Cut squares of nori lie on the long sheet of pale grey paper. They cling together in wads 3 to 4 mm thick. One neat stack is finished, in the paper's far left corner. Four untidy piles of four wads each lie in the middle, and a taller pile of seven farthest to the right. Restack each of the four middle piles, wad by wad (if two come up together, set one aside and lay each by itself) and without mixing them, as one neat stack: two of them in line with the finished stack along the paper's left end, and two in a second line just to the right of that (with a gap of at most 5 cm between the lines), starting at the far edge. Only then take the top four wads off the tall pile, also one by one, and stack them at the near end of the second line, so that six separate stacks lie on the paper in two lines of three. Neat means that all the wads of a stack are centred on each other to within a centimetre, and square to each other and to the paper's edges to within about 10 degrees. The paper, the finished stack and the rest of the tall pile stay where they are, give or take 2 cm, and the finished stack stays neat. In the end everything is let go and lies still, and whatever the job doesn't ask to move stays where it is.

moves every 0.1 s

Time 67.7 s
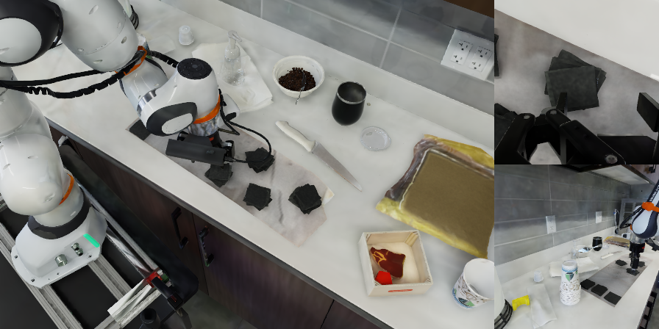C556 R475757422501600500403501524073e414602386

R518506493499492502500
R516505494500493502500
R514504496500494501500
R512505498500493501500
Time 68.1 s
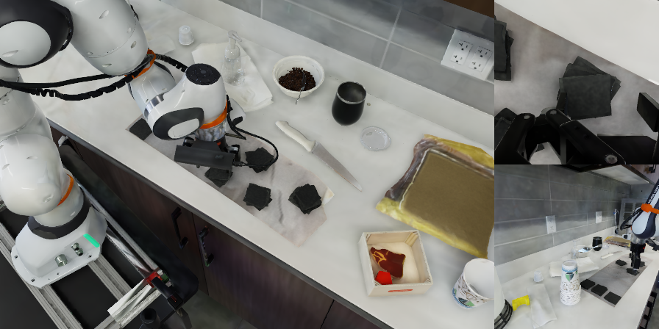C556 R478758420500600500402501520073e417602387

R510506499500492501500
R510507500500491501500
R511508500500491500500
R510506500500492500500
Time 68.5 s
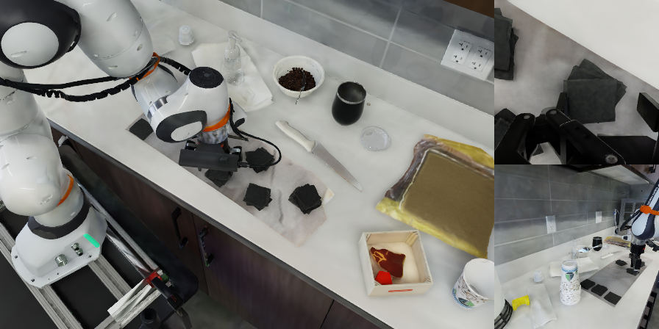C556 R479760419500600499401500514073e420603387

R509503501501494500500
R508501502501496500500
R507500502501497500500
R506499503
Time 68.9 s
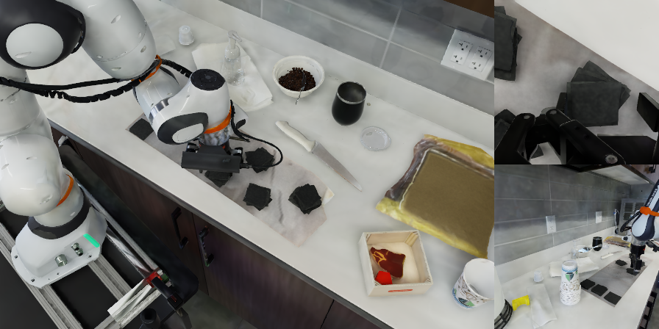C556 R480761418500600499401500511073e422604388

R506499503
R505499503
R503500502
hold
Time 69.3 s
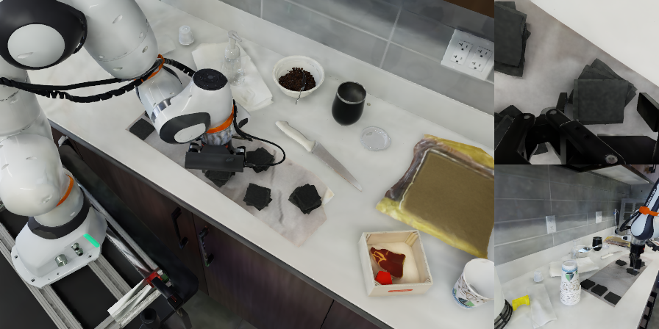C556 R482761419500600500400500509072e422604388

R499500502
R498500501
R498499501
hold
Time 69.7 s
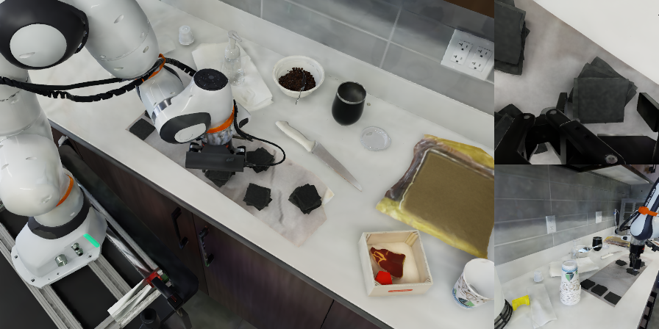C556 R482761419500600500400500509072e422604388

hold
hold
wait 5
R500499500500500500460
R500499500500500500460
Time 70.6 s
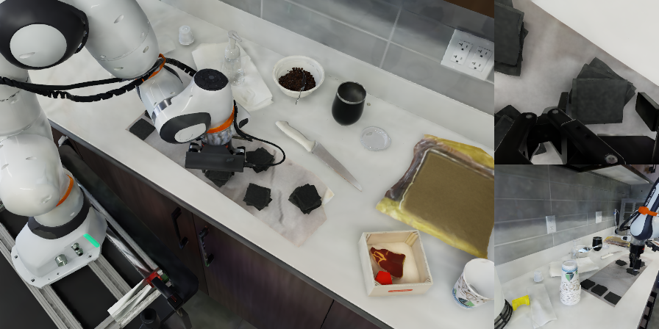C556 R481761419500600500400500509065e422604388

R500499500500500500460
R500499500500500500460
R499495500500500500460
R499492500500500500460
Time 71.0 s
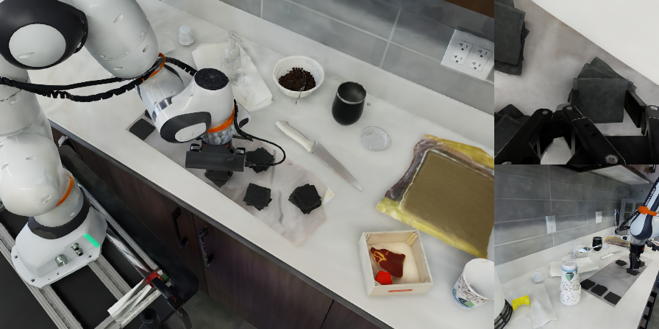C556 R482761419499600500400499509049e422604388

R488486507500508500460
R477481515500516499460
R477484514500515499490
R468484518500517499490
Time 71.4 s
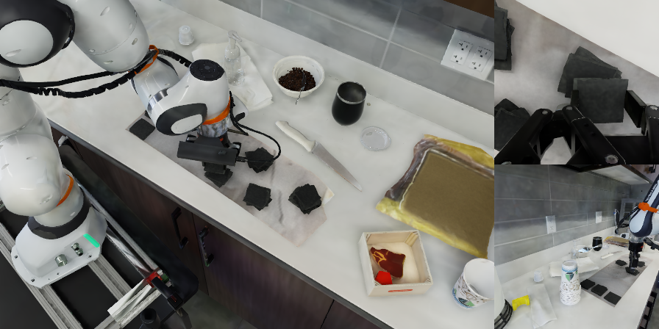C556 R478757423499600500402499520049e417602387

R465485518500517499490
R464486518499517499490
R470488514499514499490
R471478514500518499490
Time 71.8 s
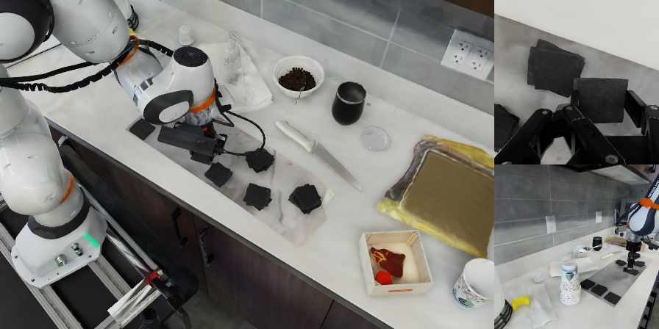C556 R471754428499600499405499532049e410601386

R470468515500523499490
R476472512500518499490
R483479507500512498490
R489490501500506498490
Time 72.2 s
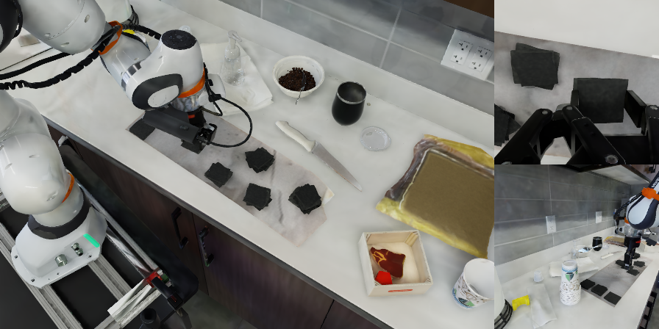C556 R465746432499600499412499548049e400599383

R492497498500504499490
R494501499500503499490
R494502500
R496501501
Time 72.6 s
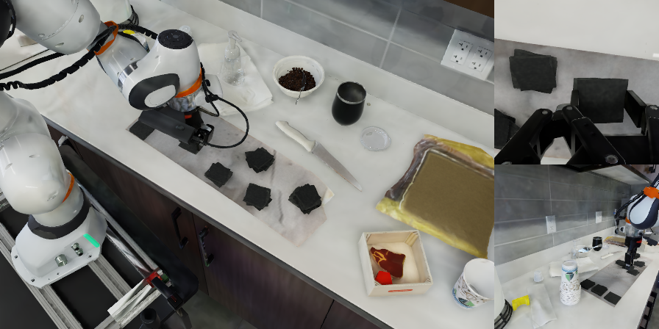C556 R464746431499600499413500550049e398599382

R498500501
hold
R502499500
R503500500
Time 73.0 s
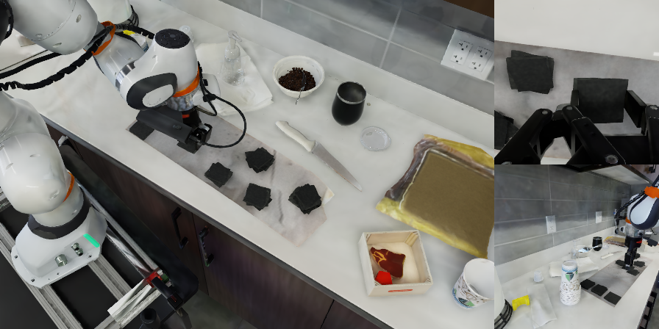C556 R463746432500600499414500551049e397599381

R502501499
R502501499
hold
hold
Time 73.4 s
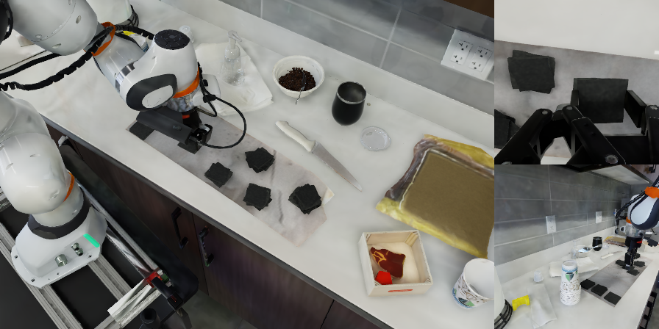C556 R463746431500600500414500551049e397599381

hold
hold
R488505508500501500490
R476509516500502500490
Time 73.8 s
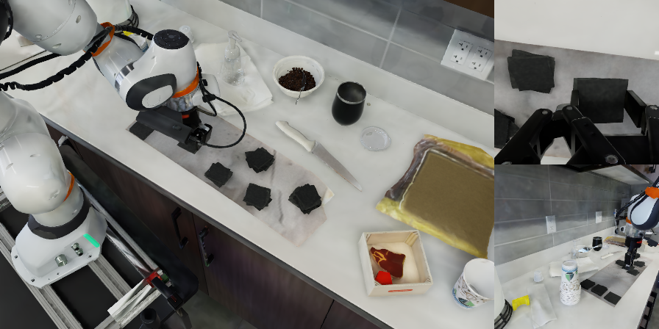C556 R462746432500600500414501551049e397599381

R473510519
R466512523500503501490
R464513525500504501490
R463513526501505501490
